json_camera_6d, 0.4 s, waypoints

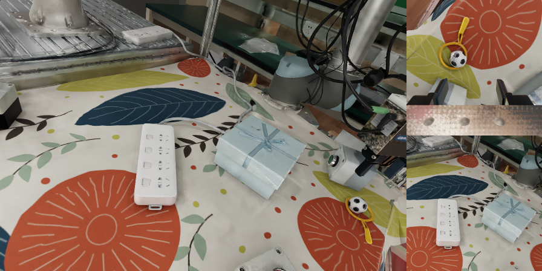R 323 68 440, -21 77 61, -97 -9 -21, 62. Camera 368, 21 -76 -61
{"arm": {"position": [0.323, 0.068, 0.440], "rotation": [0.105, 0.636, -0.764, -0.973, -0.095, -0.213], "gripper": 0.062}}

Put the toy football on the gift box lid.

{"arm": {"position": [0.345, 0.115, 0.473], "rotation": [0.103, 0.636, -0.765, -0.973, -0.097, -0.211], "gripper": 0.062}}
